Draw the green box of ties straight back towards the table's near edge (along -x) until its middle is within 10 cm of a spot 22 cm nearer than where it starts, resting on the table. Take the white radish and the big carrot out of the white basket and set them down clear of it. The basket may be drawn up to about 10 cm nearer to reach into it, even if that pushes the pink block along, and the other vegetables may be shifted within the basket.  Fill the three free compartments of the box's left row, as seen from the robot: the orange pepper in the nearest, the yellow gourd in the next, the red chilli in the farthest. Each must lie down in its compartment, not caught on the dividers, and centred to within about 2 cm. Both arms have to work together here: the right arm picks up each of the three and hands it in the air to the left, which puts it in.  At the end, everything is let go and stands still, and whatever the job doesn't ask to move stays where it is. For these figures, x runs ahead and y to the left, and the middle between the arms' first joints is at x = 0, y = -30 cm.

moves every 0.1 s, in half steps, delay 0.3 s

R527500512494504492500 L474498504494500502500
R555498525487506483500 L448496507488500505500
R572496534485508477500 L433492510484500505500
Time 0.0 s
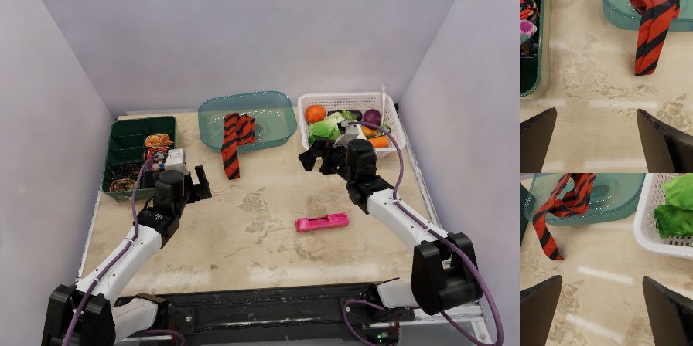C560 R539695386456537582586542528087 L447704366501550587598483508086

R586486545486510473500 L427482516484502507500
R586490537484508471500 L431478518482506507500
R578498531482506471500 L437482514482506507500
R584500531480506469500 L433486512479508509500
R588500529478506469500 L433488508479508509500
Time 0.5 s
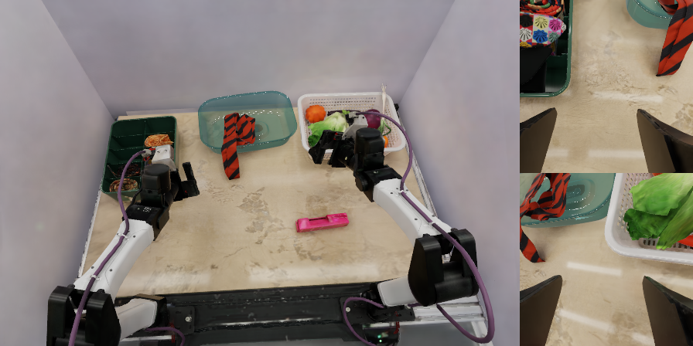C560 R550694391465547581592535519087 L435704367497558582598486514086

R586498529480506469500 L435486508480508507500
R592498529480508467500 L431484510480508507500
R593500525480508467500 L433486510480508507500
R589500525480508469500 L437486508482508507500
R569500514483508475500 L456490503486508505500
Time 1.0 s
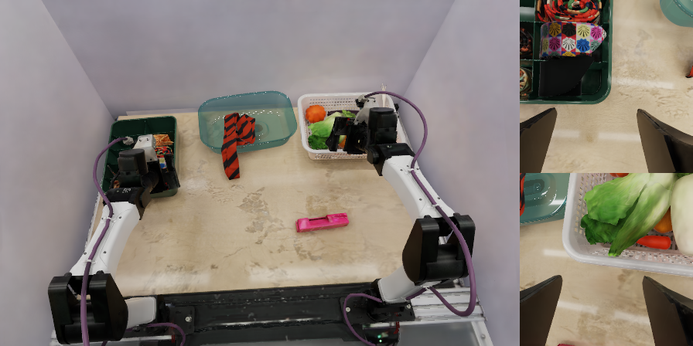C560 R562694398475560576596524513087 L422703369494567574598491516086

R560498510485506479500 L466490500488508505500
R552496507487506481500 L470488502490508503500
R551492513491506481500 L468484506492506504500
R551492513493506484500 L467484508494504504500
R546494509493506486500 L474486506496504502500
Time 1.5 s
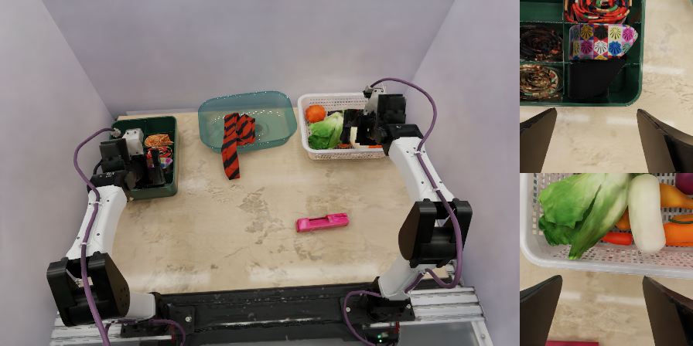C560 R574694403487571569599511507087 L412703370493575566599496515086

R542492508495504488500 L478486505496504502500
R537490510497504488500 L480484507
R535490510497504488500 L480484507498504502500
R535488510497504488500 L480484507
R531488510499504490500 L482484507498504502500
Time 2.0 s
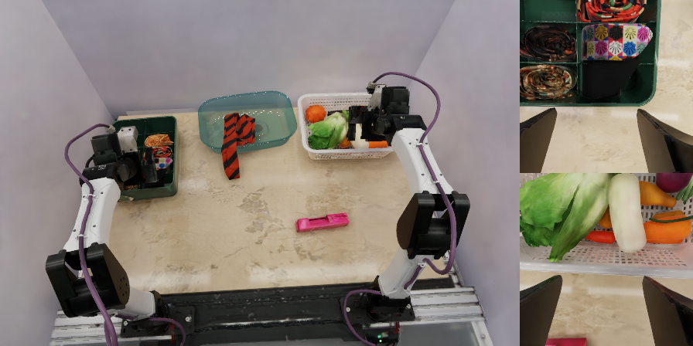C560 R580694405493574566600505505087 L407702371492578563599498515086

R528488506498504492500 L488486507
R524490503500504494500 L492486508
R520488503500504494500 L494486506
R520488505502504494500 L496486506
R518488505502502494500 L496484508
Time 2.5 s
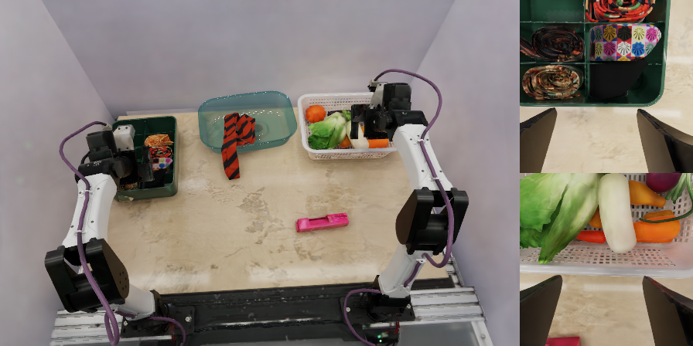C560 R582694405496576565600502504087 L405702371492579561599499514086

R516488505 L496486508
R510492505 L496492504
R504498502
hold
hold
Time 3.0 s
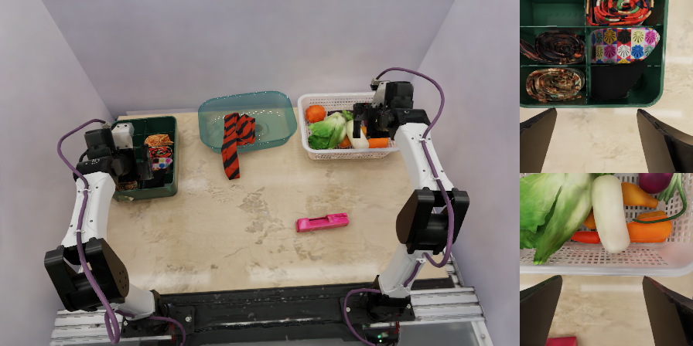C560 R585693406498575566600500503087 L404700372492578562599499513086

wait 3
R501522512486500501500 L504512504484498497500
R507542524470500500500 L508524508468498496500
R508562533458500500500 L511536511454498493500
R511582523448502497500 L514550499444496495500
R510592497446502497500 L521556485438496494500
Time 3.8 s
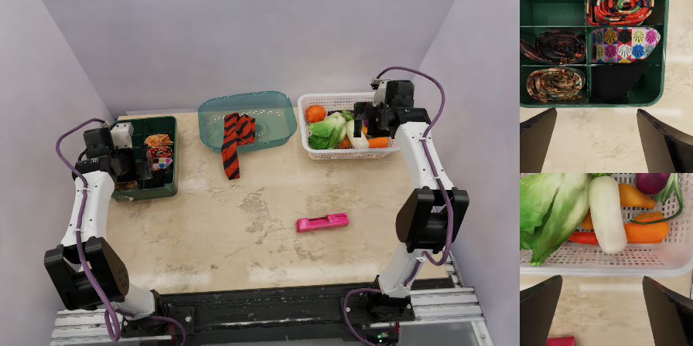C560 R585693409498577563600499503087 L403700374493581559599499513086

R509588482448502499500 L523556477436496494500
R504580468456500499500 L521566475442494497500
R502568464464500500500 L518578469448494497500
R500552462472500500500 L516576463460494500500
R500532472482500501500 L512562467476494501500
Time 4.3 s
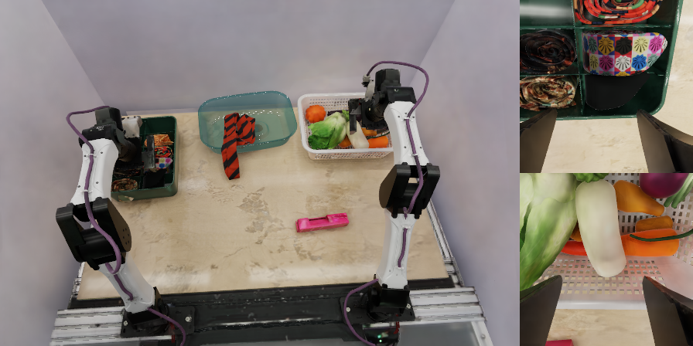C560 R587709417500590543600499503087 L405709379499594533599497512086

R501518480490500499500 L508538470488494503500
R501514482492500500500 L508528470494496504500
R501514476492500500500 L507520442494496506500
R502508474494500500500 L505510418496496508500
R502500474 L505490408500498508500
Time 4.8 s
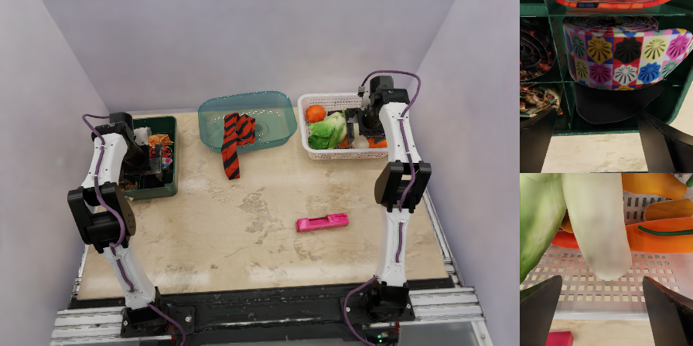C560 R587717413499595532600500503087 L407721376502598518599496513086

R504480474 L506482400502498508500
R504460474508500498500 L504484390498496506500
R504456466508500500500 L501490386496496506500
R504460462 L499494380494496504500
R504468460 L499496380492498504500
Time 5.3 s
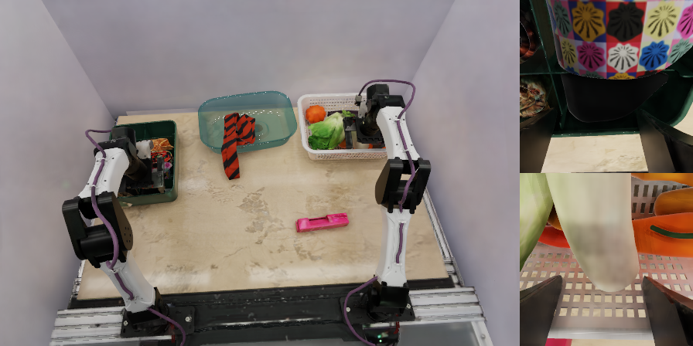C560 R586724410499597526600500503087 L409723365501598520599497513086

R504472458 L501498380492498504500
R504474458 L503500376490498503500
R502476458 L505502374490498503500
R503478456 L507506372488498503500
R503478454 L508508370486498501500
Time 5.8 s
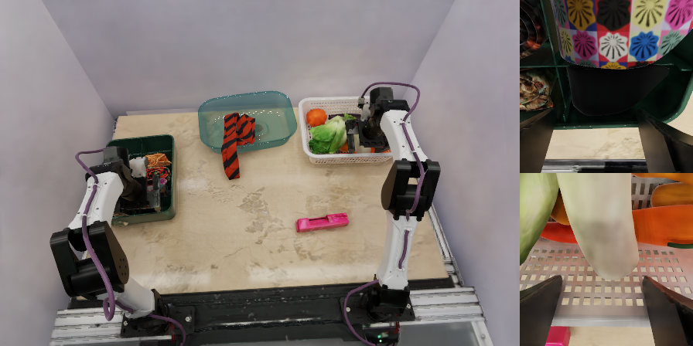C560 R587721404500596529600500503087 L409721347499597523599498514086

R503480452 L510510368486500501500
R501482450 L512510366484500499500
R501482446 L514512371482500499500
R501484444 L515514379480500497500
R501484446 L516504395480500497500
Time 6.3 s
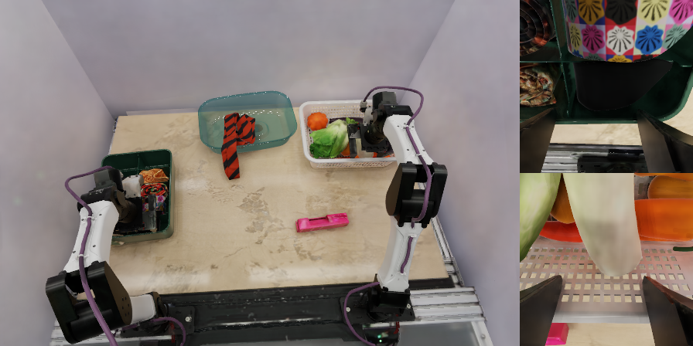C560 R588720399500595530600499503087 L409719330496597526599500515086

R501484450 L517492407478500495500
R498462458 L508456436490498495500
R498438462 L496426464502498498500
R497414482506500502500 L478416497520496503500
R494394498514500503500 L471422518532496506500
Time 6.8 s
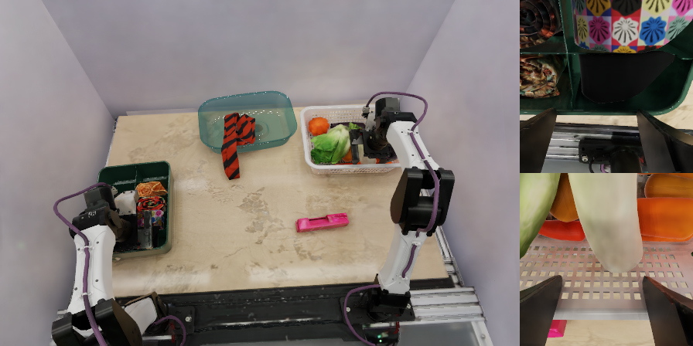C560 R588719394500595530600499503087 L409717318496597524599501516086

R494394508520500503500 L479454513528496504500
R493398522532500504500 L475460521532496504500
R490406531540500504500 L466452536540496506500
R487408545548500505500 L455438549552494509500
R487408559556500503500 L448426559557494513500
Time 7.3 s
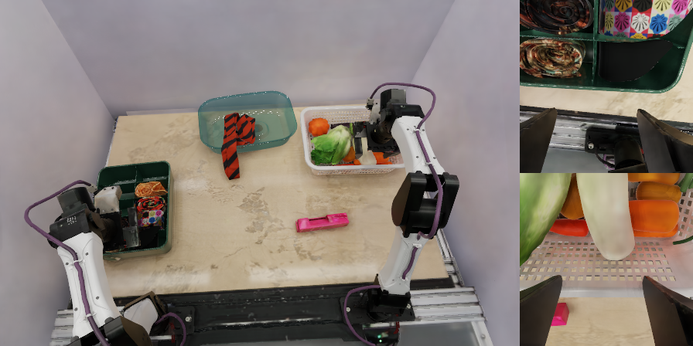C560 R589709395501594535600498503087 L404705318492593535598500521086

R487430545544498505500 L465442548545498511500
R486452527530498506500 L482460537532504508500
R485468515518498507500 L496476526518506505500
R486478503512498507500 L499484516512504505500
R486482499508500506500 L499488512508502504500
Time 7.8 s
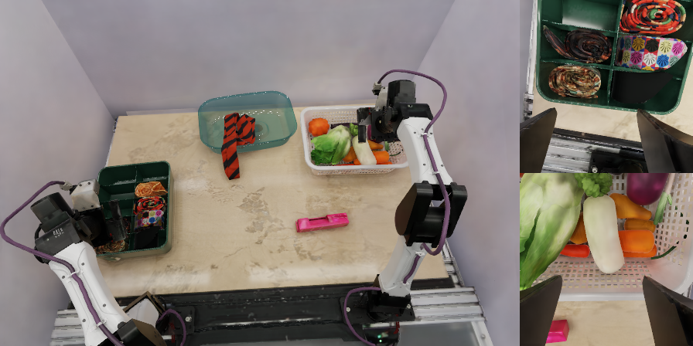C560 R589697403502584555600496502087 L397697324486582555596498527086

R486482497508500506500 L499488510508502504500
R486482497506500506500 L500490508506502502500
R488482497506500504500 L502492504
R492486500 L502496502
R496496500
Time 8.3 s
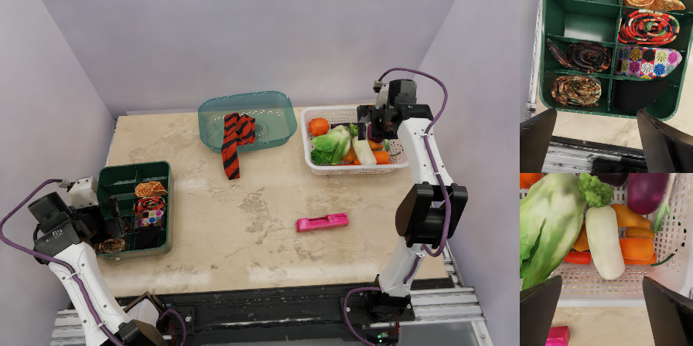C560 R588696404501582558600497502087 L396695326485579559597498526086

R498506500
R500508500
R500508500
R502506500
R502506500
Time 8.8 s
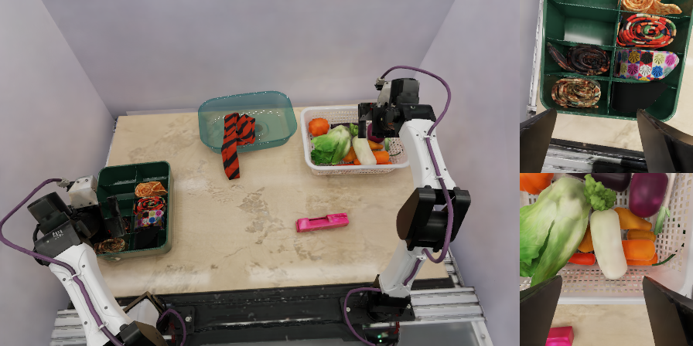C560 R588693404499580561600499502087 L396694327486578561597498525086

R502506500
R500506500
R500506500
R500506500
R504536506488490497484
R505564512478480497484
R507590518466472494488
R505604518460466494500
R507598512462466494500
R506584504468470496500
R506566500474474496500
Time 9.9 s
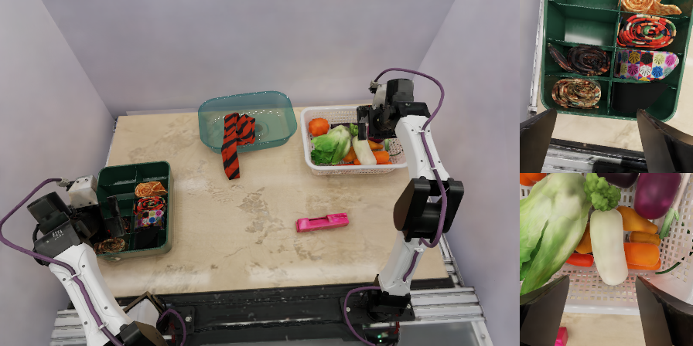C560 R587701407497585553600498509072 L396694327485578561597499525086

R506540498482480499500
R506532500490486499500
R504528500494492500500
R504530502496494500500
R504536504496496502500
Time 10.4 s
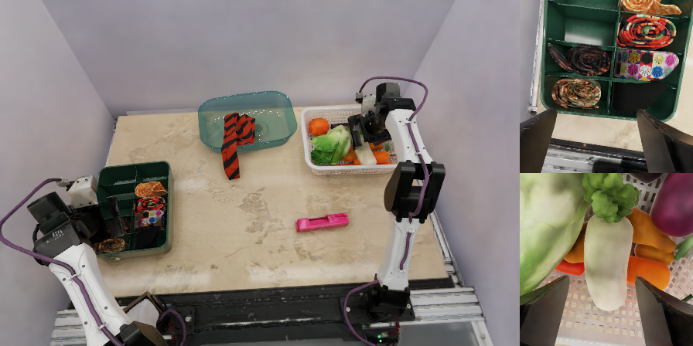C560 R588717410492593537597499524072 L396694327485578561597499525086

R504540504494496502500
R502544504494496502500
R502542502494496502500
R502538504
R500534504
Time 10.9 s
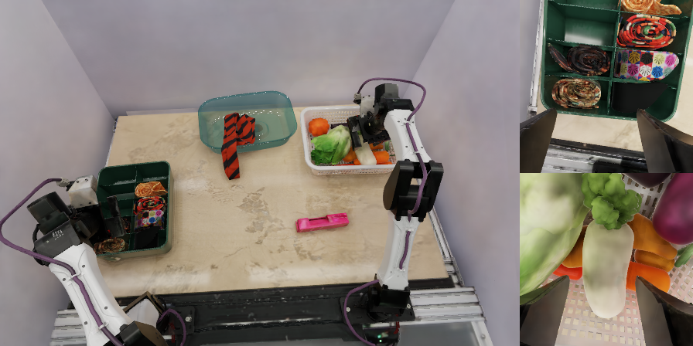C560 R588719411492593537597498525072 L396694327485578561597499525086

R500530500
R500528498496496502500
R500524496494496502500
R500522496494496502500
R500520496496496502500
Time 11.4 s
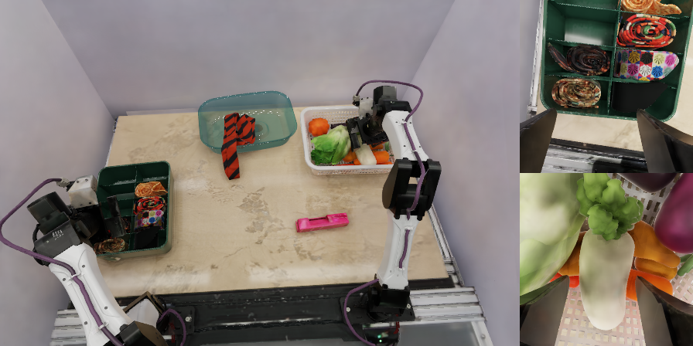C560 R588722412492593537597498525072 L396694327486578561597498525086

R500518496
R500512498
R502510498
R502510498
R502504498
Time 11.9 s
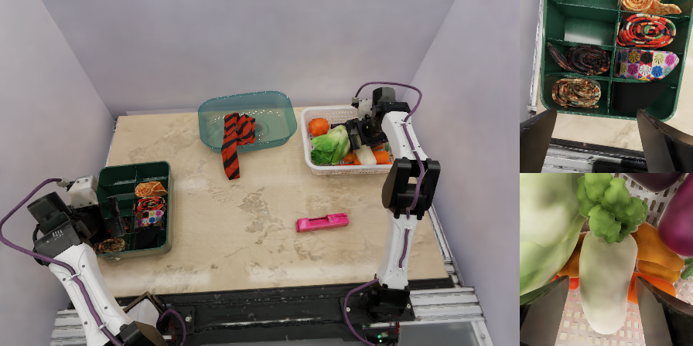C560 R587723412491593536596499526072 L396694327486578561597498525086

hold
R504498498
R504498498
R504498498
hold
R500496502
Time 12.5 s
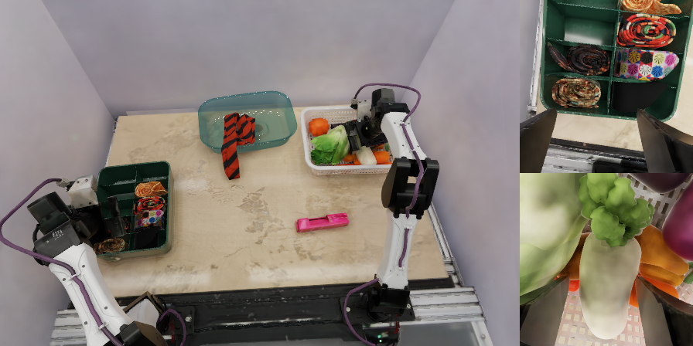C560 R587725411490593534596500528072 L396694327486578561597498525086

R498494502
R500494502
R498494502
R500494502500500498464
R500496502500500498464
R500496502500500498474
R500494502500500498486
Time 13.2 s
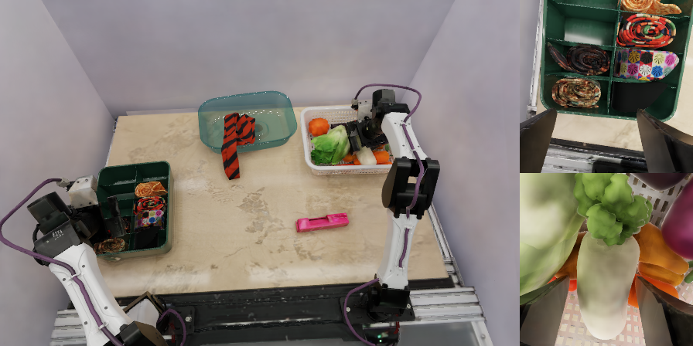C560 R588725411490594534596500527067 L396694327486578561597498525086

R500494502500500498486
R500494502500500498487
R498458506
R497422510
R495386510508500498490
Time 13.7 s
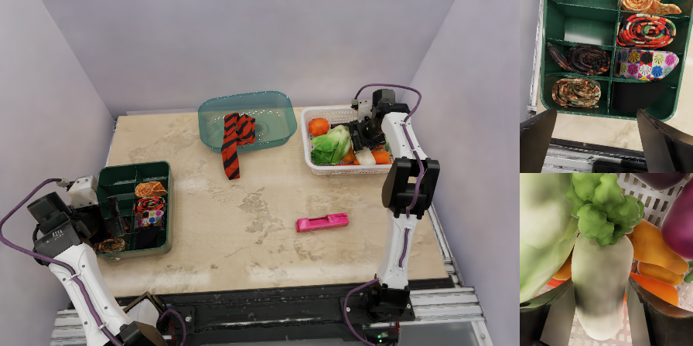C560 R588725411490593534596500527050 L396694327486578561597498525086

R494374498512500499490
R472402460506488498490
R451414441506474498490
R430436430504460496490
R416450427504450496490
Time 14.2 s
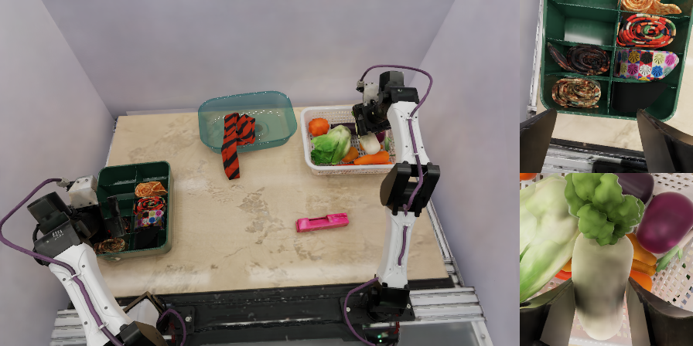C560 R588708416491590542596497527050 L396694327486578561597498525086

R429464452506458498490
R428484458504456500490
R430496458502456500490
R442498463502462500490
R432490456504458500490
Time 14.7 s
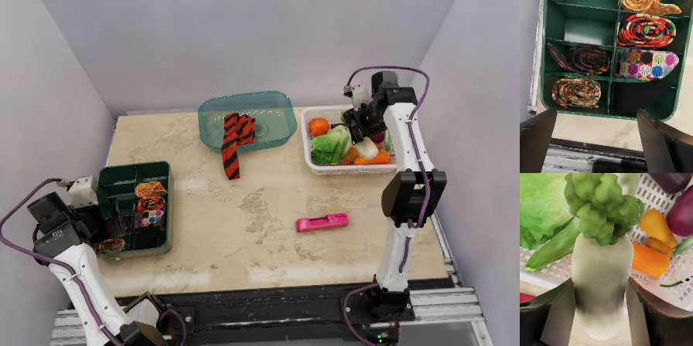C560 R576700404485591538588495548050 L396694327486578561597498525086

R425482454506454500490
R436484458506460500490
R431486454504458502490
R429490450502456502490
R442494457500462502490
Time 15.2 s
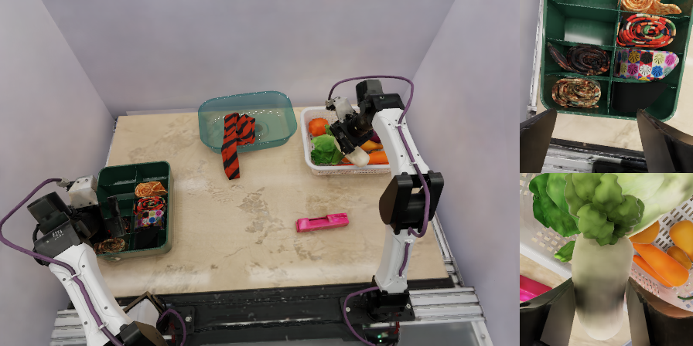C560 R568703396480593530576495565050 L396694327486578561597498525086

R433494448500458502490
R427494442498454502490
R441494442498462502490
R434494438498458502490
R432496434496456502490
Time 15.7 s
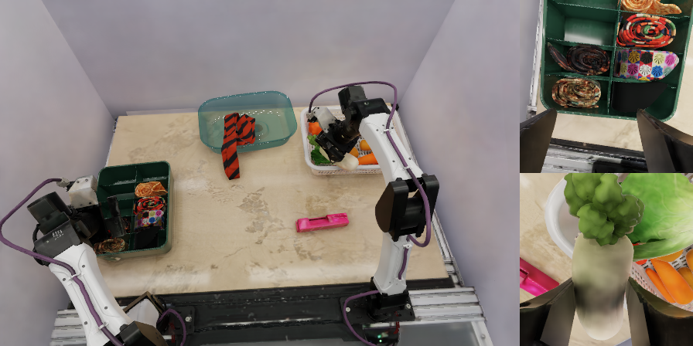C560 R557704390475594524559495581050 L396694327486578561597498525086

R445496441496464502490
R438500436494460502490
R436506430492456500490
R448504437492462500490
R448520433492462502490
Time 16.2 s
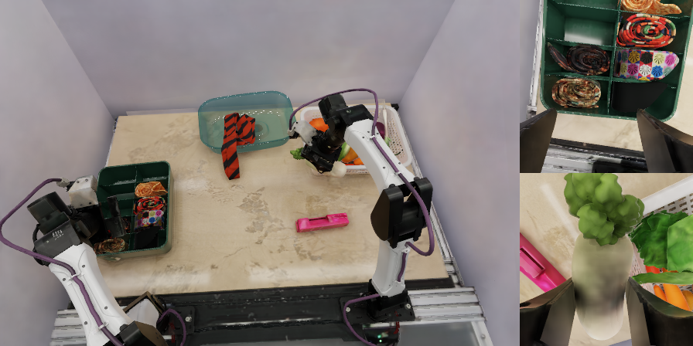C560 R545705382472595516538495592050 L396694327486578561597498525086

R452536433492466502490
R454548433492466502490
R459558450498474504490
R464566464502480506490
R476570473504486508490
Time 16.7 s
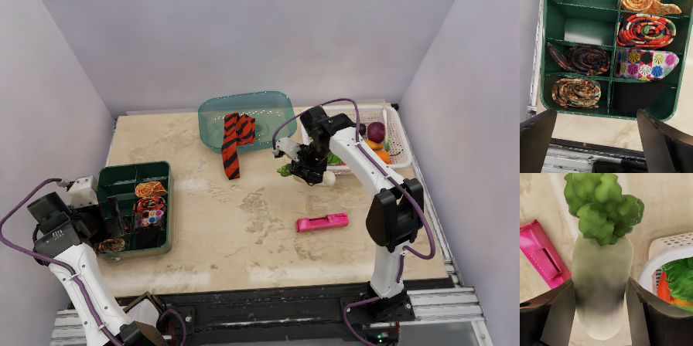C560 R536711371473596503516501599050 L396694327486578561597498525086

R481550485506490508490
R481540491507492510490
R480532495507494510490
R482534491506496508490
R485530489504496508490
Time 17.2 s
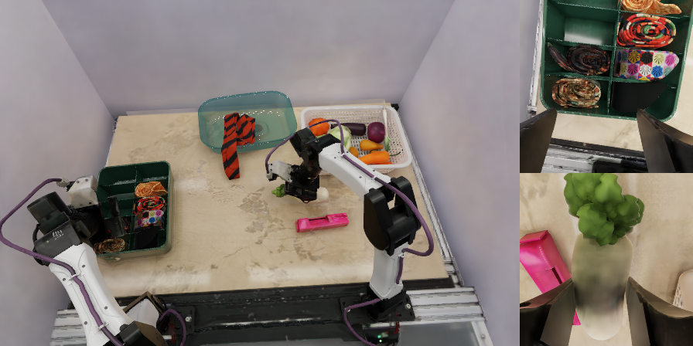C560 R533724366474597499508503600050 L396694327486578561597498525086

R485524489504496508490
R487522487502496506490
R489520485500496506490
R489520485500496506490
R491522483498496506490
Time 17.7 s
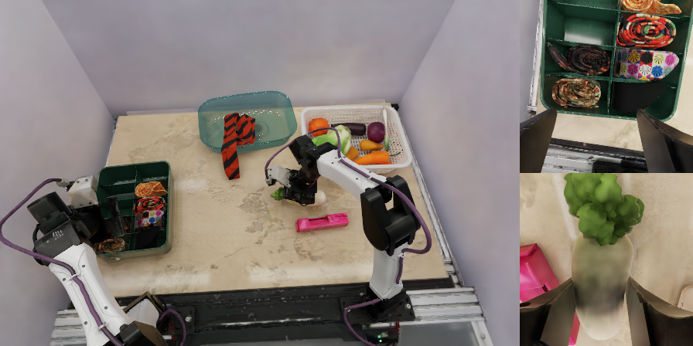C560 R532731366473596502508500600050 L396694327486578561597498525086

R491524481498496504490
R491520481496496504490
R491516481496496504490
R493512482496498504490
R493512480496498504490
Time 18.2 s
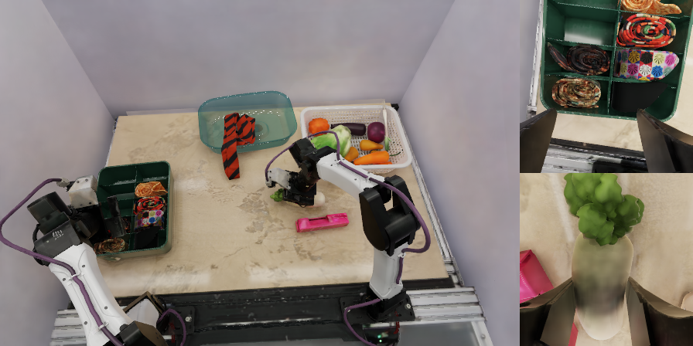C560 R532733366472596503507499600050 L396694327486578561597498525086

R493512478494496504490
R493512478494496504490
R493506482494498504490
R495504488
R496500494
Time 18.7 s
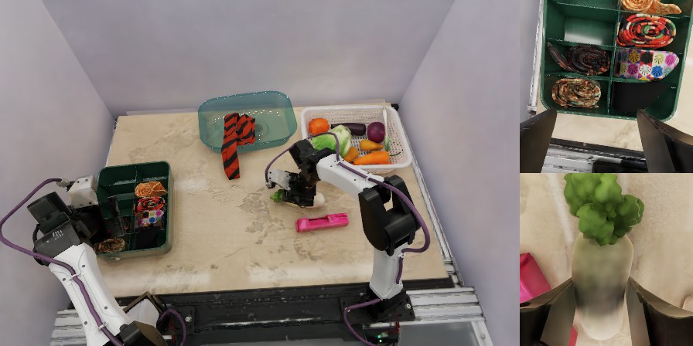C560 R532734366472596503507499600050 L396694327486578561597498525086

R496498496
R496498496
R496500496
R496500496
R498500496
R498500496
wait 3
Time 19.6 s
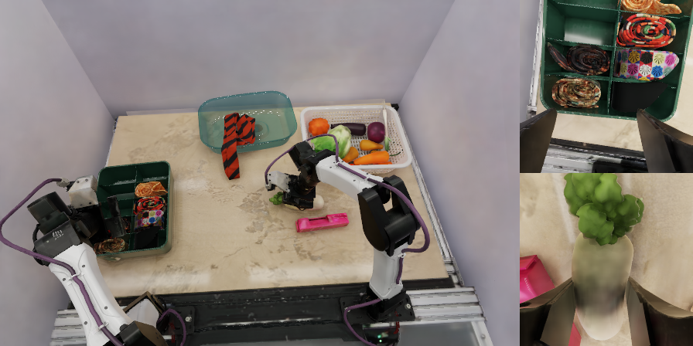C560 R531735364470595501506500600050 L396694327486578561597498525086

hold
R502478500500500498524
R502458502500500498524
R502412508500500498521
R503364520
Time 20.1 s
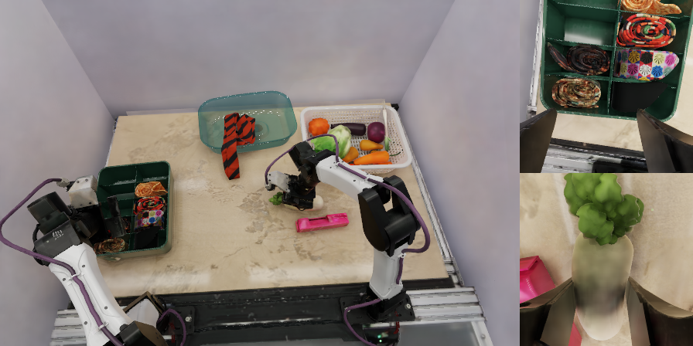C560 R531735364470595501506501600051 L396694327486578561597498525086

R516332537510502501500
R536326536512502501500
R566368532510502499500
R592410535508502496500
R604442538508502496500
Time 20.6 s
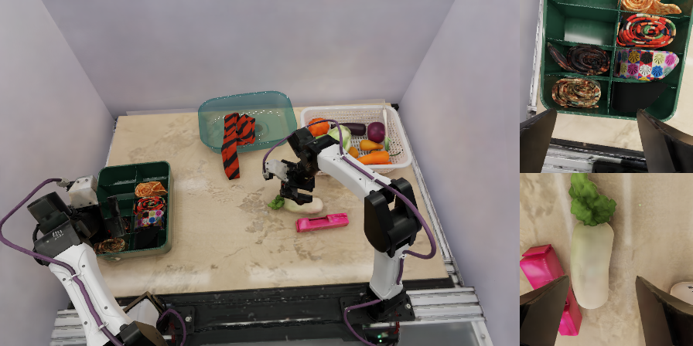C560 R528715367466594503505499600072 L396694327486578561597498525086

R580462531506500496500
R574464538512500501500
R573464546516498503500
R587464557520500505500
R579464553520500503500
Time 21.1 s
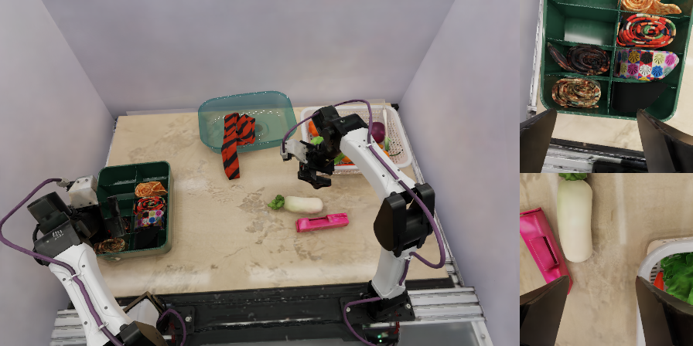C560 R540706372465594505508498600072 L396694327486578561597498525086

R577464553522500503500
R573466554522496503500
R585464561524498505500
R575466556522500503500
R579472555518500503500
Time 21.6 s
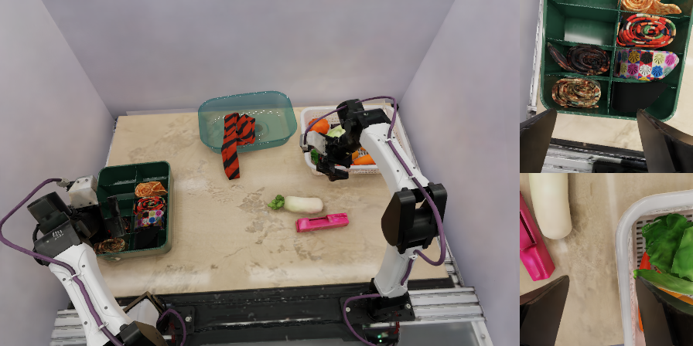C560 R553704379461591510509493599072 L396694327486578561597498525086

R575480554516498503500
R585482561518498505500
R577494551512500503500
R579498547510500503500
R575496548510498503500
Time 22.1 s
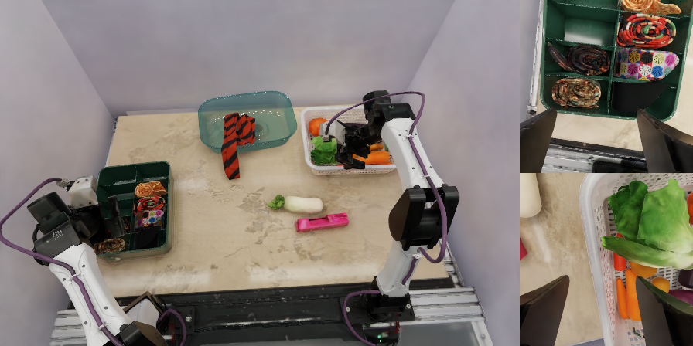C560 R566698388456587521511481598072 L396694327486578561597498525086

R579492553512498503500
R578494545510500503500
R568506534508500502500
R554512527506498500500
R547516525506498500500
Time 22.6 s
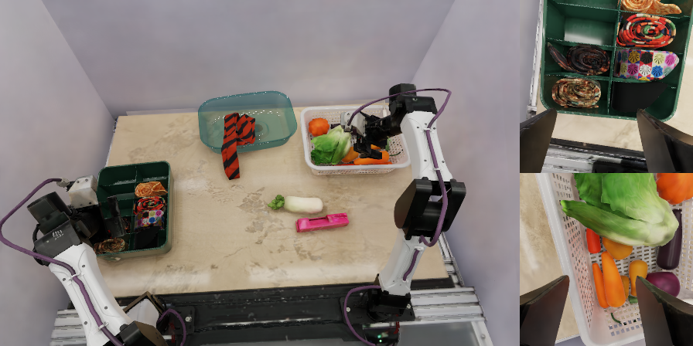C560 R577697396453584527513476596072 L396694327486578561597498525086

R547516527
R545514525504502500500
R543510525
R541510520504502498500
R539510520
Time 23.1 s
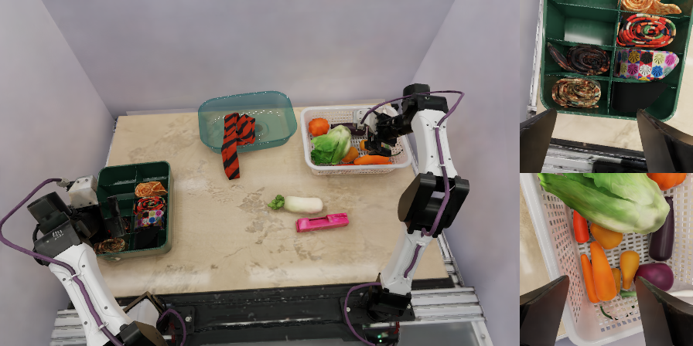C560 R585699399450581529512473595072 L396694327486578561597498525086

R539510520504502498500
R537510520
R533508516
R529506514
R527504514504502496500
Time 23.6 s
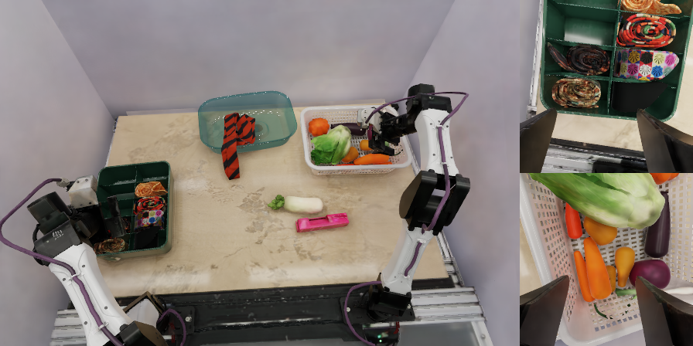C560 R587700401449580531513472595072 L396694327486578561597498525086

R527502514504502496500
R527504514504502496500
R525504512
R516504507
R508502504
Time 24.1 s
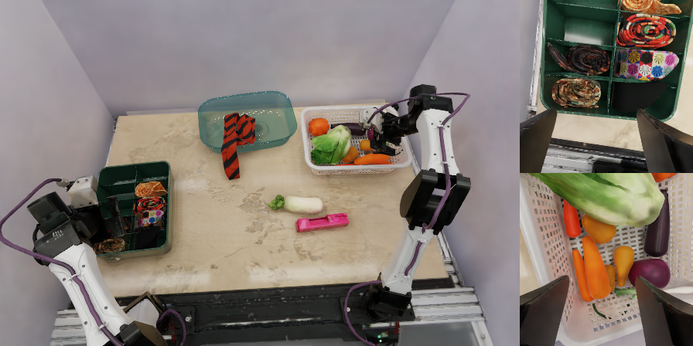C560 R589700402449580531513471595072 L396694327486578561597498525086

hold
hold
hold
hold
hold
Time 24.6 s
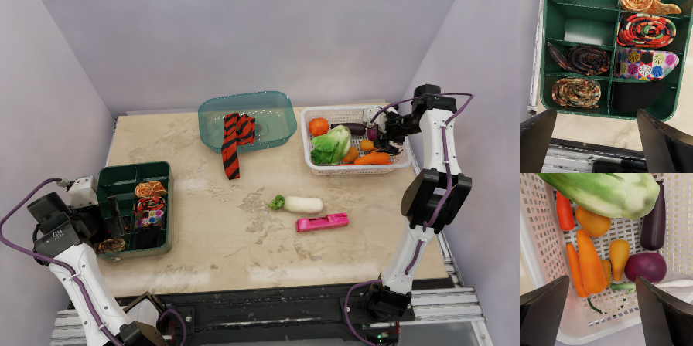C560 R591701403449580533513470594072 L396694327486578561597498525086

R506532500490494491481
R512562503483488483481
R510564501483488483485
R511580491475484479500
R509582484473480476500
R505558488479482481500
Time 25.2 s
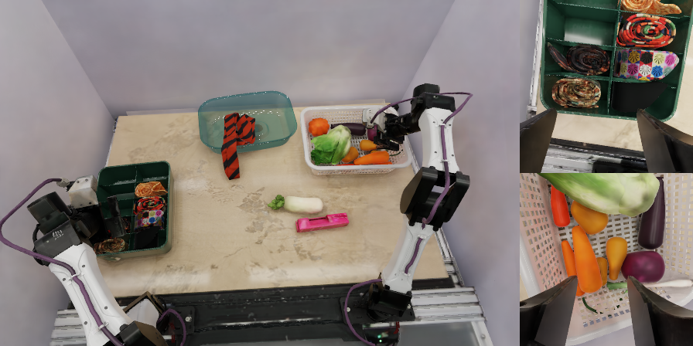C560 R593704405451582531511471595054 L396694327486578561597498525086

R501568486479482481500
R499566480479484483500
R499560484481484483500
R497546486485488487500
R493540488489492489500
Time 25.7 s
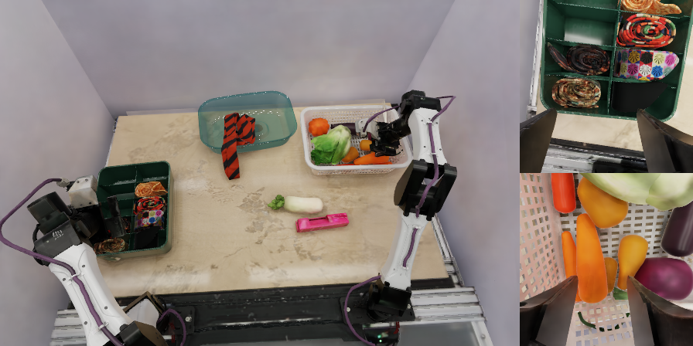C560 R596719406459589517499481598054 L396694327486578561597498525086

R489530485490494493500
R487530487492496496500
R485532487492496496500
R485532487494496498500
R485530487494498498500
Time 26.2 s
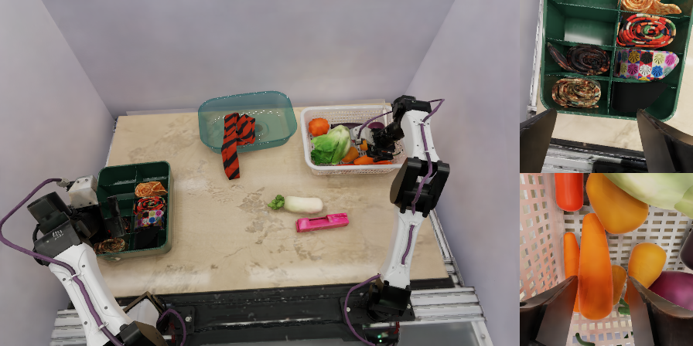C560 R595726406462592511494486599054 L396694327486578561597498525086

R487528489494498498500
R486522491494498498500
R486518491496498498500
R487516487494498498500
R489518483492500498500
